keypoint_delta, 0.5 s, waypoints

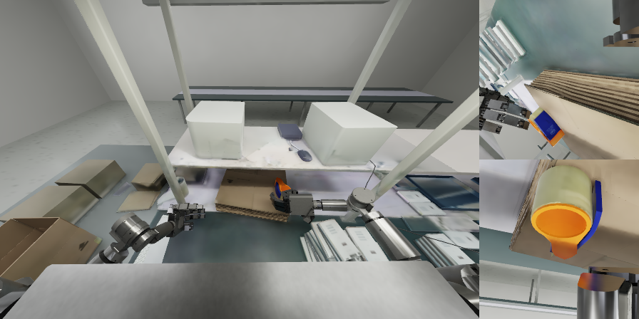R 282 663 422, 16 63 76, 91 21 -36, 120, tips -60 -30 151, -99 -164 147, -77 -187 143, -6 -90 64. L -200 663 340, 97 -6 25, 1 98 21, 128, tips -62 47 147, -94 191 126, -73 218 120, -11 105 32. Base. Camera 860, 0 65 76, 100 0 0

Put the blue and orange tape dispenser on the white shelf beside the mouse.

R500500500495499502504501499t500500500i500501500m500501500r500500500 L500500500500500500500501500t500500500i500501500m500501500r500500500 B516500500
